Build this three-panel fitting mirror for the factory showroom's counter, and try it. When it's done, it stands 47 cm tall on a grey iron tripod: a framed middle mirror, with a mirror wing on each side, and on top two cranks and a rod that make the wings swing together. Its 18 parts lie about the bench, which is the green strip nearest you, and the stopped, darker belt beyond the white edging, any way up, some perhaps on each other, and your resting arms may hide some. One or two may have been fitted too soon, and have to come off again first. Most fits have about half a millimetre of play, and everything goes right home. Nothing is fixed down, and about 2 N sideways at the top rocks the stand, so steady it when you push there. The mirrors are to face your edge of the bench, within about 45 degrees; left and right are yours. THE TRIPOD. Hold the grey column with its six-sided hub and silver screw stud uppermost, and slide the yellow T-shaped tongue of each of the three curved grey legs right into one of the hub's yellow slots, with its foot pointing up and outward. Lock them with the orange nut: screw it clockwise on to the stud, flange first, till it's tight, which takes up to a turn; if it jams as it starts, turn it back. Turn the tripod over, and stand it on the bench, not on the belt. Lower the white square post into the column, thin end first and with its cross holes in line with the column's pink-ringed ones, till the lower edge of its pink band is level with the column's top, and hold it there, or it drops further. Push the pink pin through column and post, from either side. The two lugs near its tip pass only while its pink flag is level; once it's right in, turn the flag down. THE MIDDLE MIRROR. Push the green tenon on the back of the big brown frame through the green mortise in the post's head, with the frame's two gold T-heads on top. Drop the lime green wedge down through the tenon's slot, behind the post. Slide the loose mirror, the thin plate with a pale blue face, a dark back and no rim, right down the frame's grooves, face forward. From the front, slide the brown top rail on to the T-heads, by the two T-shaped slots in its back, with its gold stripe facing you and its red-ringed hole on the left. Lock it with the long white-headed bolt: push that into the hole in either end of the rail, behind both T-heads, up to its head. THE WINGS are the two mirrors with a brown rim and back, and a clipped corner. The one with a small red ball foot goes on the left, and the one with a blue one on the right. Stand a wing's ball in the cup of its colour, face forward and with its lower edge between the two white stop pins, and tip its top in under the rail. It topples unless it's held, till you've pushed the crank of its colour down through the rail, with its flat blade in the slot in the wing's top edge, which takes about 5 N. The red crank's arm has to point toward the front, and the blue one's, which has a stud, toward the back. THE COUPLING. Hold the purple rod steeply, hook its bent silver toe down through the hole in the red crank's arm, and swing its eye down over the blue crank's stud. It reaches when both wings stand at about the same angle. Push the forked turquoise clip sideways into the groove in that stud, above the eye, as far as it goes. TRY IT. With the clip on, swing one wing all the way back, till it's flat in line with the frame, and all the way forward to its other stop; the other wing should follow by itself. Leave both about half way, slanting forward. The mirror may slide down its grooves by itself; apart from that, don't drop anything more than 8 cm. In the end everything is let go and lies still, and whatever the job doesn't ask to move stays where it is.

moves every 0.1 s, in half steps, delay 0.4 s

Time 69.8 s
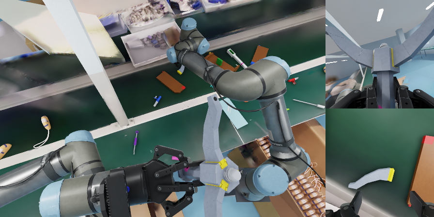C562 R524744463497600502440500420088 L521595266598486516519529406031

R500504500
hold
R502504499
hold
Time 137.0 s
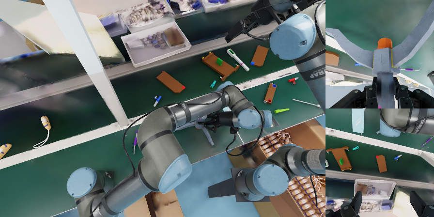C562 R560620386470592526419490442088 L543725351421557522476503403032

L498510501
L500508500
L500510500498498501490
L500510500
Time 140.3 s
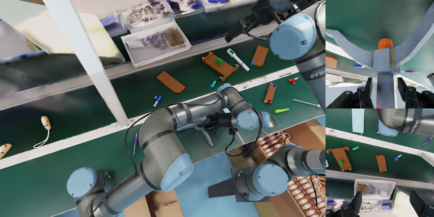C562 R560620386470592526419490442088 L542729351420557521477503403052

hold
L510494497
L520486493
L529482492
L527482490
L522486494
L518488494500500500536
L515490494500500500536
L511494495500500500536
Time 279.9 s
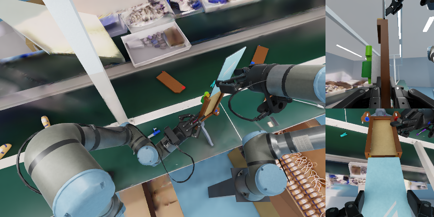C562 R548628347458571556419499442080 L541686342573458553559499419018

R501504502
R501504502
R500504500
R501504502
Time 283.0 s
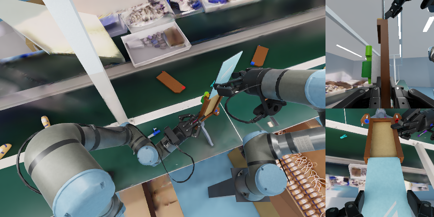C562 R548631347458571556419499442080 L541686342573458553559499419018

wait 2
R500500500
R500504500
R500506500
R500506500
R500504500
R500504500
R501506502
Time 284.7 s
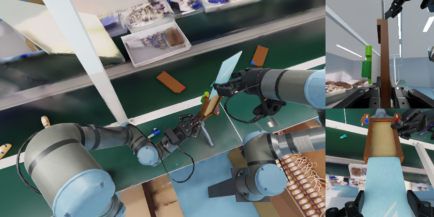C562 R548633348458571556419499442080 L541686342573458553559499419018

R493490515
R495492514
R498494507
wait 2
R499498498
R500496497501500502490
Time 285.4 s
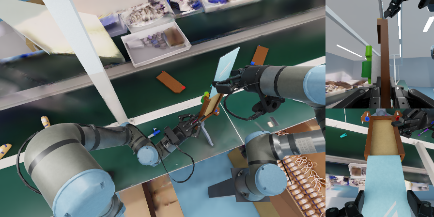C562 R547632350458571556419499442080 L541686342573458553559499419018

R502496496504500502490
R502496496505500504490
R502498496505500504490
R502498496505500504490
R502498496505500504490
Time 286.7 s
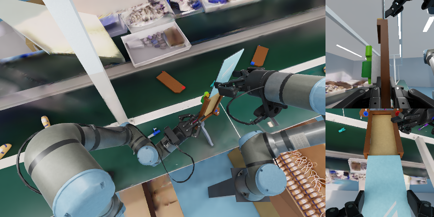C562 R548630348455565561419498442080 L541686342573458553559499419018

hold
R497500500
R497502500
R498504501
R500506500
R500504500
R502504499
R501504502
R501506502
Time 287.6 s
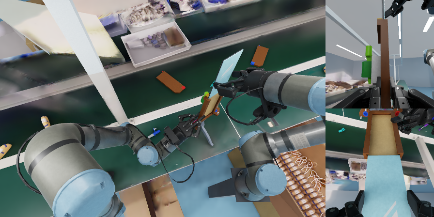C562 R547631348455565561419499442080 L541686342573458553559499419018

R501506502
R502506499
R502504499
hold
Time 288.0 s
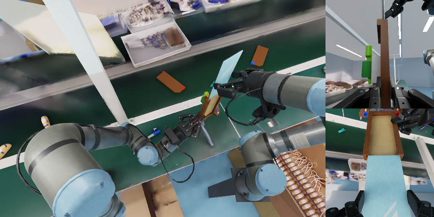C562 R547632348455565561419498442080 L541686342573458553559499419018

hold
hold
hold
R500512500
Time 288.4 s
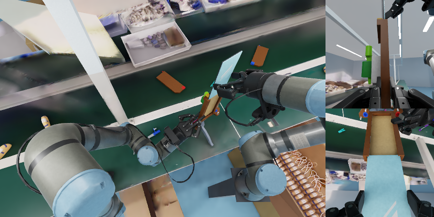C562 R547632348455565561419499442080 L541686342573458553559499419018

R500524500
R500534500
R500532500
R500530500
R500526500
R500524500
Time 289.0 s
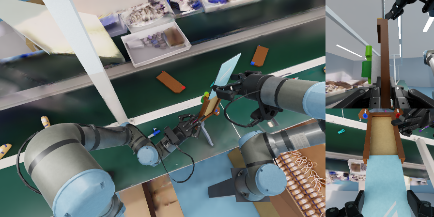C562 R547636348455566561419499442080 L541686342573458553559499419018

R500522500
R500520500
R500516500
R500514500
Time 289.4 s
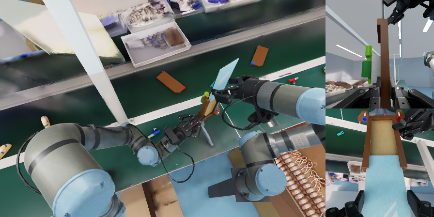C562 R547641348455566561419499442080 L541686342573458553559499419018

R500514500
R501512502
R501510502
R500510500
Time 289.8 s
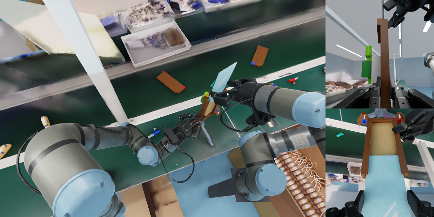C562 R547644348455566561419499442080 L541686342573458553559499419018

R500510500
R500508500
R500508500
R500506500
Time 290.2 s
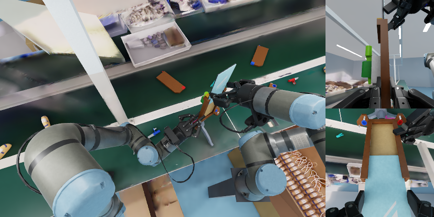C562 R547647348455566561419499442080 L541686342573458553559499419018

R500506500
R500504500
R500506500
R500506500
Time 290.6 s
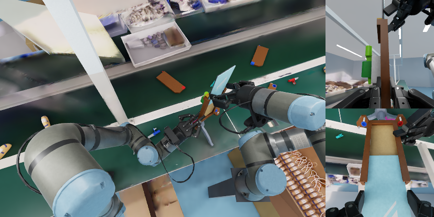C562 R547648348455566561419499442080 L541686342573458553559499419018

R500506500
R500504500
R498504501
R498504501
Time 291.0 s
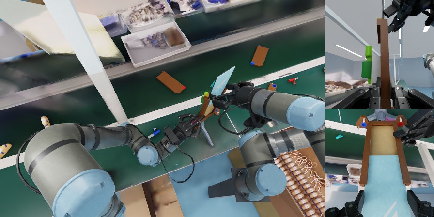C562 R547649348455566561419499442080 L541686342573458553559499419018

R500506500
R500506500
R500504500
hold
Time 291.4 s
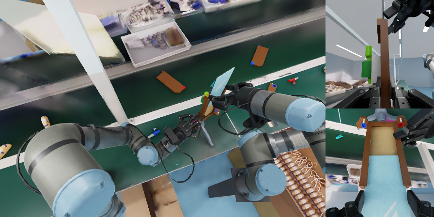C562 R547650348455565561419498442080 L541686342573458553559499419018

hold
hold
hold
R500500500502500499514
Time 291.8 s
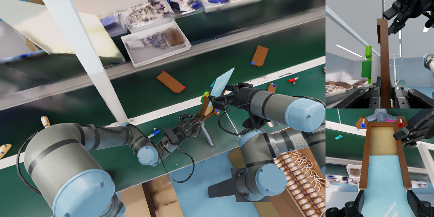C562 R547651348455565561419498442080 L541686342573458553559499419018

R500500500502500499508
R500500500502500499508
R501498502501500502506
hold
hold
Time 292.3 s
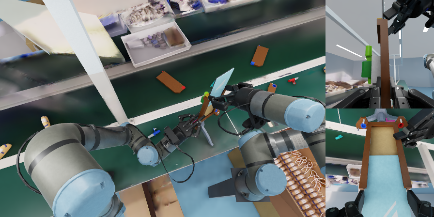C562 R547651348456565561419499442082 L541686342573458553559499419018

hold
hold
hold
hold
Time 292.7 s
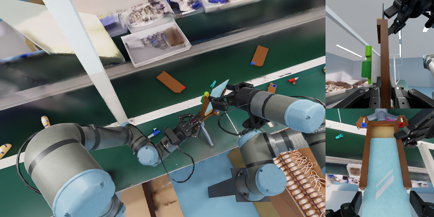C562 R547651348455565561419499442087 L541686342573458553559499419018

hold
R507494492
R511486485
R515476479
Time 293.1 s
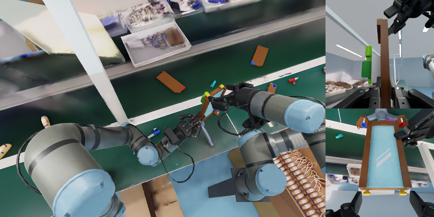C562 R547651348455565561419499442087 L541686342573458553559499419018

R511478482
R509482486
R509486489
R505490494
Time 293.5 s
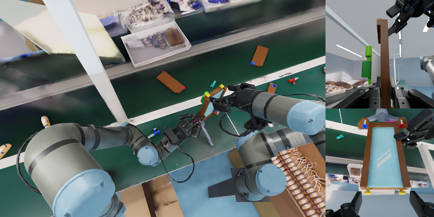C562 R549649346455565562419500442087 L541686342573458553559499419018

R502494496
hold
hold
hold
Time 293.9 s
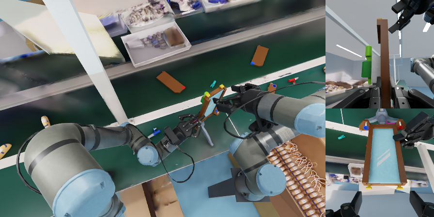C562 R550646343455565561419499442087 L541686342573458553559499419018

hold
R501498502499502498500
R506494505498506494500
R513490511497512490500
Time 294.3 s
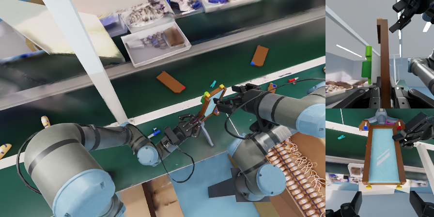C562 R550647343455565562419499442087 L541686342573458553559499419018

R516486518497518485500
R514484527494522482500
R512486536492524479500
R507490547492526479500
R505496561490526480500
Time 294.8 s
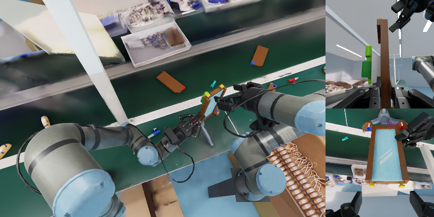C562 R552645345462568563415502447087 L541686342573458553559499419018

R503504569490524483500
R505508575488522487500
R507510571489518488500
R509510563491514491500
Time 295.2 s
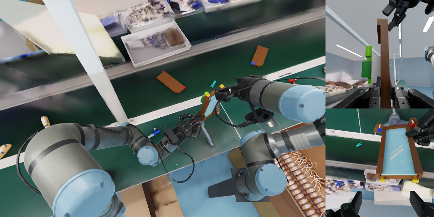C562 R554643353482574564409512461087 L541686342573458553559499419018

R505508541494508495500
R501504519
hold
hold
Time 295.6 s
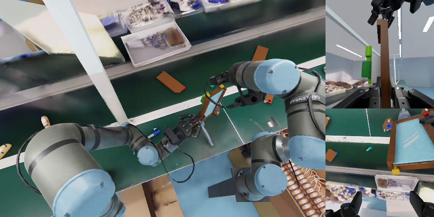C562 R555644366495580560406517471087 L541686342573458553559499419018

hold
hold
R501504502
R505514514499504498500
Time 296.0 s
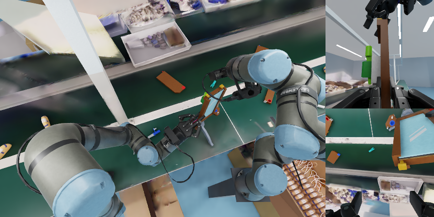C562 R556645368497580559405517472087 L541686342573458553559499419018

R511528529494510495500
R520544547488516494500
R530560565482520493500
R544574581481524494500
R562590596478528494500
R581604604476532495500
R606620611473534497500
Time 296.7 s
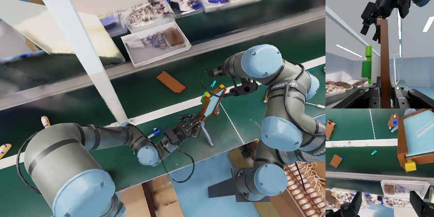C562 R559651376504584554404518479087 L541686342573458553559499419018

R628632612471536501500
R653644609472536506500
R672652597471536508500
R690658581474536512500
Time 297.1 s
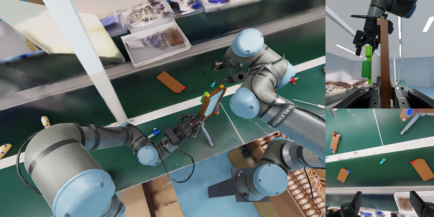C562 R572669394516590540402519495087 L541686342573458553559499419018

R704660562476536515500
R710658540480536517500
R707652520483534517500
R698644500486532518500
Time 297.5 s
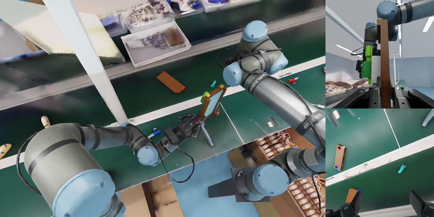C562 R601696412518597519402515514087 L541686342573458553559499419018

R679632484489528518500
R656616473492524516500
R628594469494520512500
R596570472497514510500
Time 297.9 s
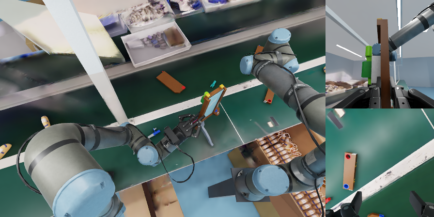C562 R639723417510599505406508533087 L541686342573458553559499419018

R557544480498508507500
R524520492
R505506496
hold
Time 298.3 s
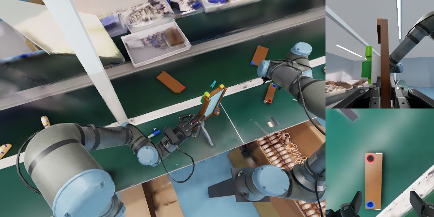C562 R663741412502600500411501546087 L541686342573458553559499419018

hold
hold
hold
R500512500500500500478
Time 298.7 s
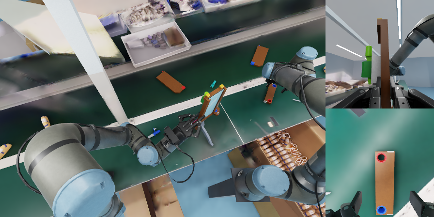C562 R666744411500600500412500547087 L541686342573458553559499419018

R500524500500500500478
R498530501502500499478
R500530500500500500494
R500528500
R500530500
R500526500
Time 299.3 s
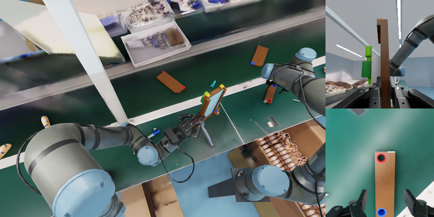C562 R666747411500600500412500547066 L541686342573458553559499419018

R500526500
R500522500
R500514500500500500460
R500506500500500500460
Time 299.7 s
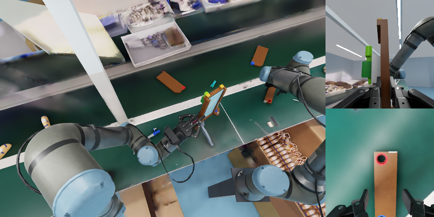C562 R666751411500600500412500547065 L541686342573458553559499419018

R500502500500500500460
R500502500500500500460
R500502500500500500460
R500502500500500500460
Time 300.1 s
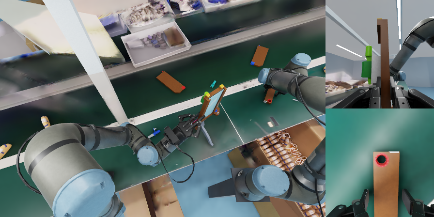C562 R666754411500600500412500547048 L541686342573458553559499419018

R500502500500500500460
hold
hold
hold
